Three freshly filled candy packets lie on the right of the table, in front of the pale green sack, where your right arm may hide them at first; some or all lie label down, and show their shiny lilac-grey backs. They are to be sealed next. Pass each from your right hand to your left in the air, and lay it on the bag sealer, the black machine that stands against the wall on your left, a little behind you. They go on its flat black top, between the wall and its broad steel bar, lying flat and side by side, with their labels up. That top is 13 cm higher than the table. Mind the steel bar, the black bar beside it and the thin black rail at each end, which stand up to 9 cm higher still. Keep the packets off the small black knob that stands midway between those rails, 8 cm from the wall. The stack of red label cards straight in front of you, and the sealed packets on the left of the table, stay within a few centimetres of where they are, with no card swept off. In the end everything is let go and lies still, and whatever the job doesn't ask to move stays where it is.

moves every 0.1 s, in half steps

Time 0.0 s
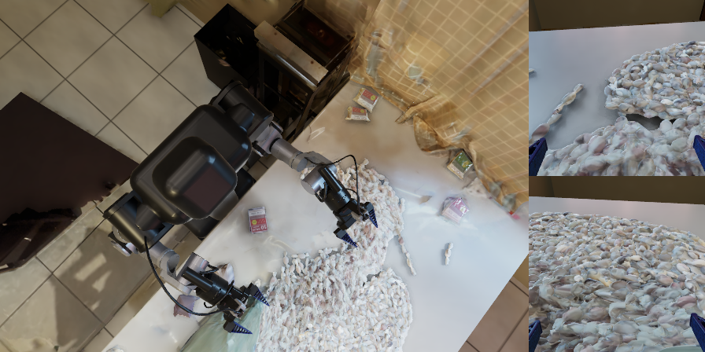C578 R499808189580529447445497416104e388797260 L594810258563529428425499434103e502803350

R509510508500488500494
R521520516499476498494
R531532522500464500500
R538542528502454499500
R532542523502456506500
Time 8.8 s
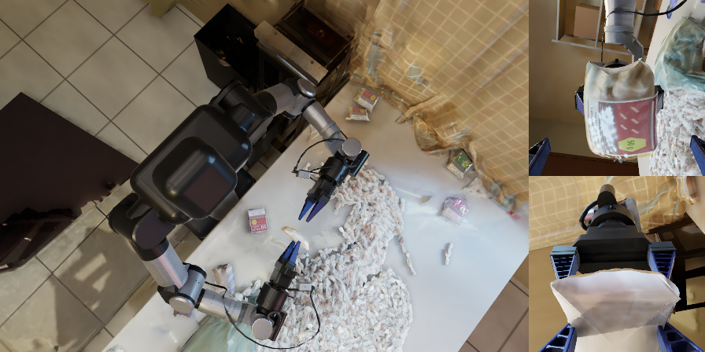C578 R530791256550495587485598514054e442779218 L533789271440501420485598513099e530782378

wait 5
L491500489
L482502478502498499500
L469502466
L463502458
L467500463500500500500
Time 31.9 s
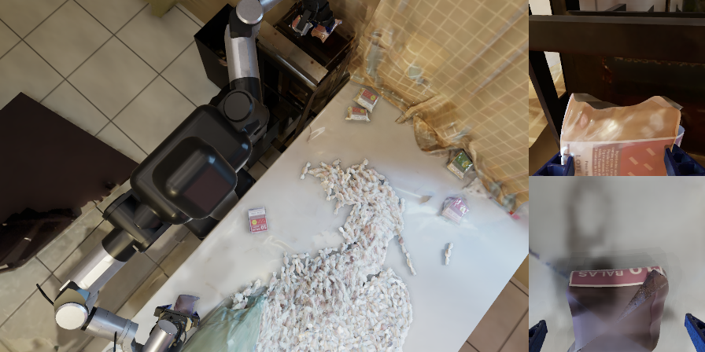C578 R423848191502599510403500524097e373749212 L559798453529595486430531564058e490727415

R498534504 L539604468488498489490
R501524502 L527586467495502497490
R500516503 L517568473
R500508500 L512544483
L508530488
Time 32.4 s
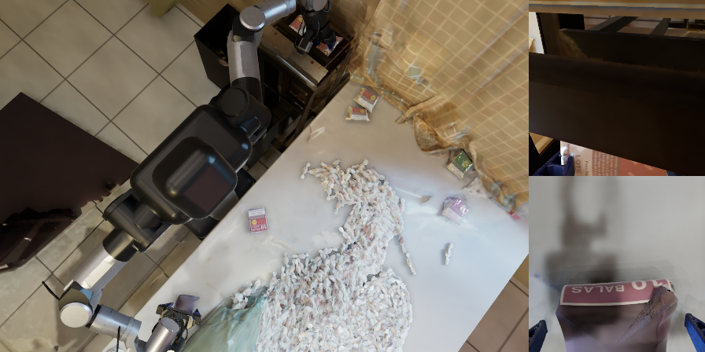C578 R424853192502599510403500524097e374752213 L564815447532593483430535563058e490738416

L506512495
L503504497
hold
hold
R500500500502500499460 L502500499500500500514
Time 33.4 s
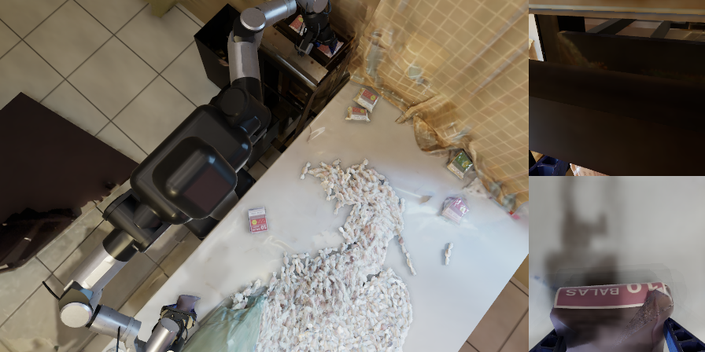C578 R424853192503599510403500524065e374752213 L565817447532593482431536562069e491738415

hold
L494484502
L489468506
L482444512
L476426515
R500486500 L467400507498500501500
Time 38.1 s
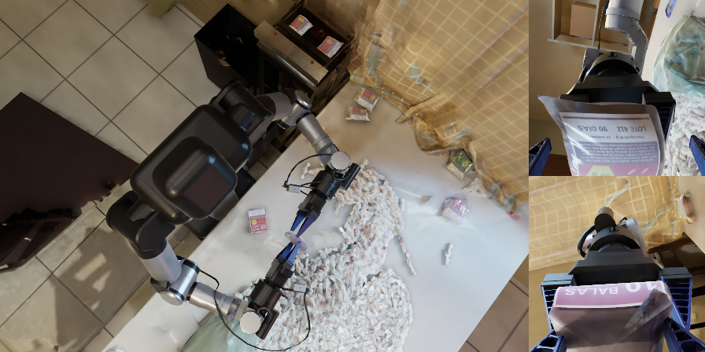C578 R530792256559498581485598514065e434787222 L525791259440502420485598514098e527789371

L486498483
L492498491
L496498495
hold
hold
hold
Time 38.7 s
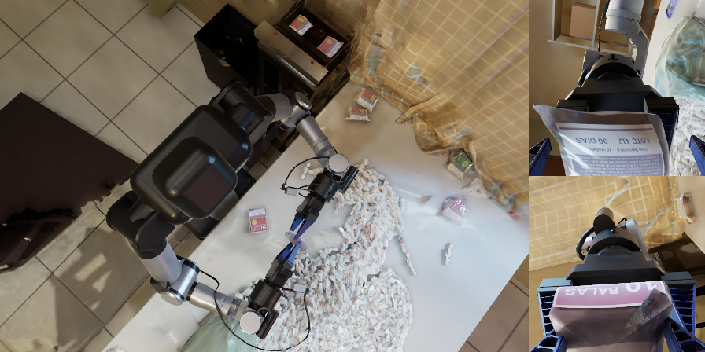C578 R530792256559498581485598514065e434787222 L523791257440502420485598514098e527789370

L500498500501500502460
L500498500500500500460
L500500500500500500460
L498502501502500499460
L498504501502500499460
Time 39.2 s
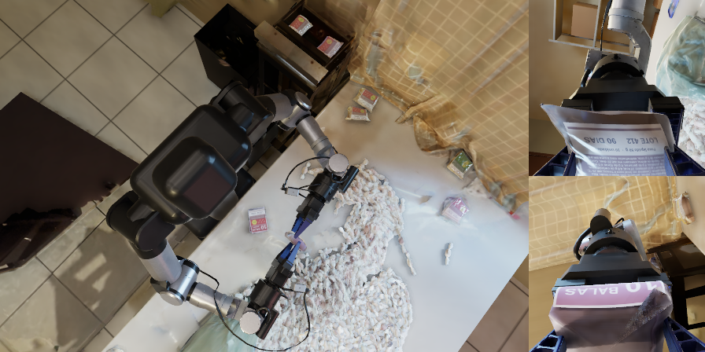C578 R530792256559498581484598514065e434787222 L524790257440502420485598514057e527789370

L498504501500500500460
L498504501500500500460
L498504501500500500460
hold
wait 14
R500500500502500499534 L498504501
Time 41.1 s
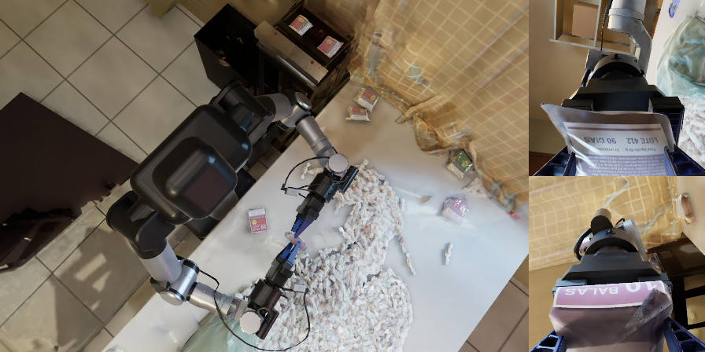C578 R530792256559498581484598514065e434787222 L523790257440502420485598513057e527789370

R500500500502500499534 L498504501
R498504501498498501528
R497512500497498503508
R497512500 L503496500
R497510500 L503496500
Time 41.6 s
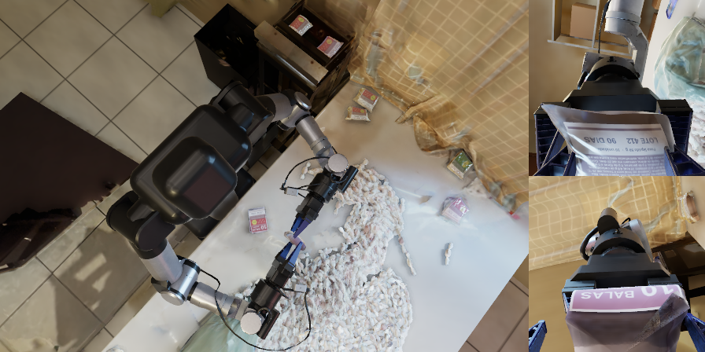C578 R530791256558497581485598515098e435787222 L523791257440502420485598514057e527789370

R497506500
R497504500
hold
R489502486 L509498511
R479502471 L515498521
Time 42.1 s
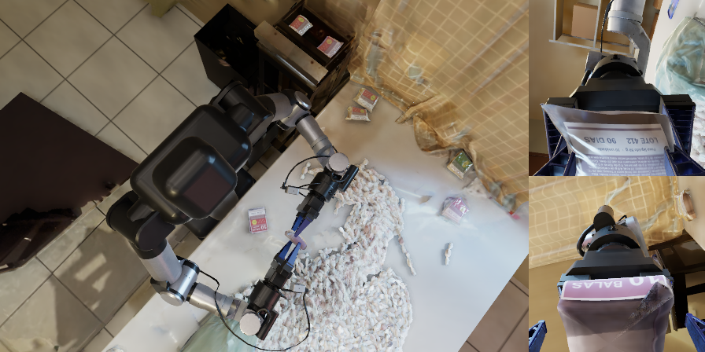C578 R529792254558497582485598514098e434786221 L524790259440502420485598514057e526788372

R467500450 L524500548503496497490
R455500439 L529500570505494496490
R450500432 L527496599505490493490
R448500434 L525494619505488491490
R456500443 L521496627512484490490
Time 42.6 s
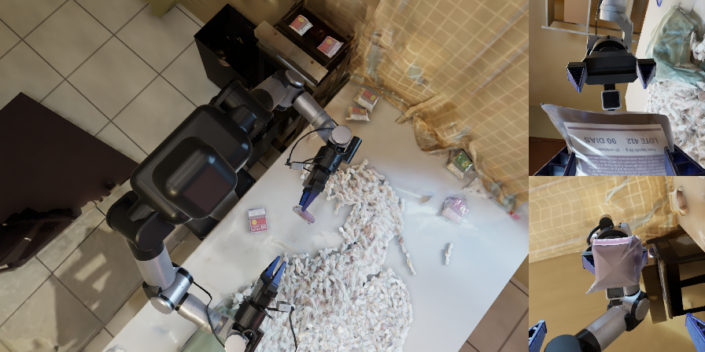C578 R516792239558497582484598514098e429783216 L531790282447508415489598517057e519781389

R465500454 L521494627515480490490
R476498468 L517490628517480489490
R483496476 L518492627521478491490
R493496488 L517490625525474490490
R499496496 L518490627528472490490
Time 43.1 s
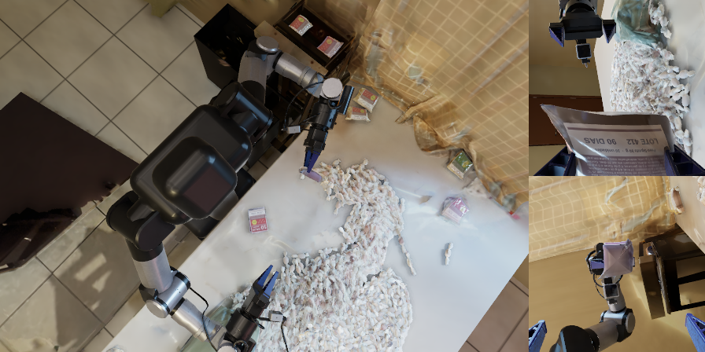C578 R511792233558497581484598515098e427781214 L537787315468528410492594533057e499763408

R502496499e492490491 L517490628531470493490
Re491490489 L517490628533468493490
L514488628536468494490
L514488628537466495490
L514490631537466498490
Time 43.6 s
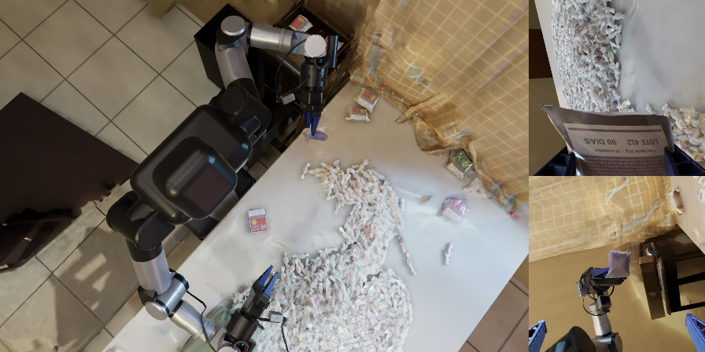C578 R511792233558497581485598515098e426779212 L541784349496557418483581556057e477745413

L514492631537466498490
L514492631538466500490e453426490
L512492632538468502490e463428489
Re492490491 L512494635538468502490
Re491490489 L511494633537468504490
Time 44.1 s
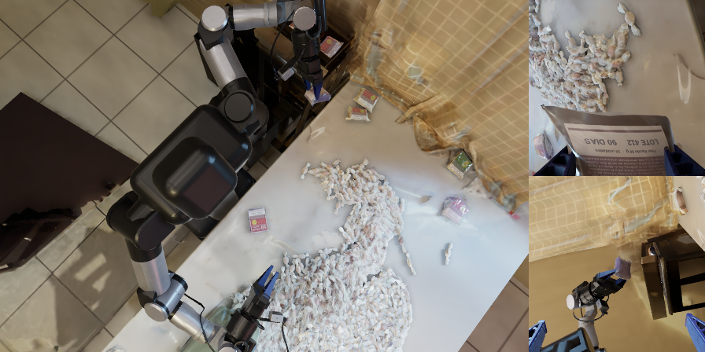C578 R511791233558496581485598515098e426779212 L544783380515579441465560572057e467730411

R498504501 L509494632536470506490
L511494630535472508490
L509496632533474509490
L508498633533476509490
L508500630532478510490
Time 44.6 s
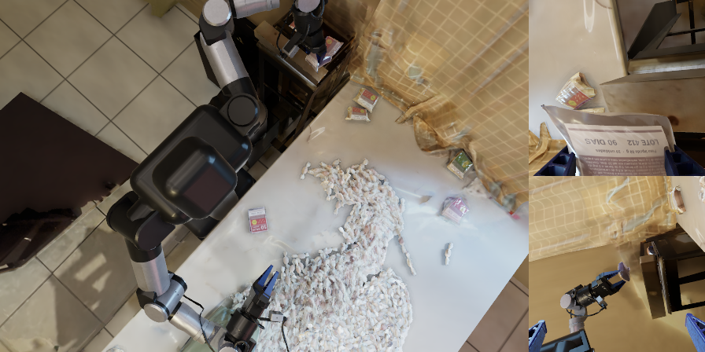C578 R511792233558497581485598515098e426778211 L547782418519595476442531575057e471717410

L508502630529480513490
L504504631527480514490
L502504632527482514490
Re494492492 L503504614523484512490
Re494490492 L502504594519486510490
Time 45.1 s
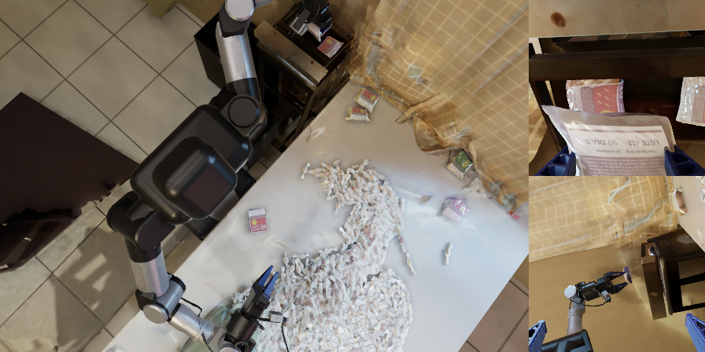C578 R511792233558497581485598515098e425777210 L549782450510599502428506569057e484713412

R498504501 L500504567515490509490
L500502547511494507490
L499502524505498503490
L499502508
hold
